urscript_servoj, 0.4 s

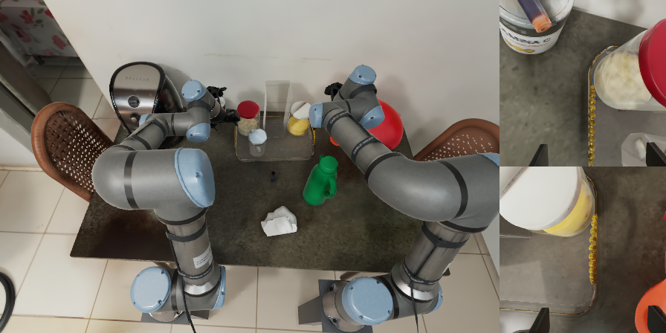R joints -78 -111 -94 -59 99 7, 645 -253 153, 9 18 -98, 10 -98 -17, 88. L joints -84 -111 -103 -41 72 -5, 660 151 129, 29 -27 -92, 9 -95 31, 88. Camera -88 18 1035, 52 3 -85, 5 -100 0
servoj([-1.3595, -1.9356, -1.6353, -1.0211, 1.7290, 0.1302]) # right
rq_move(0) # right
servoj([-1.4718, -1.9325, -1.8005, -0.7075, 1.2627, -0.0814]) # left
rq_move(0) # left

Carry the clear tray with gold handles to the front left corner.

servoj([-1.3599, -1.9874, -1.5904, -1.0127, 1.7282, 0.1379]) # right
rq_move(120) # right
servoj([-1.4826, -1.9765, -1.7960, -0.6652, 1.2657, -0.0923]) # left
rq_move(119) # left
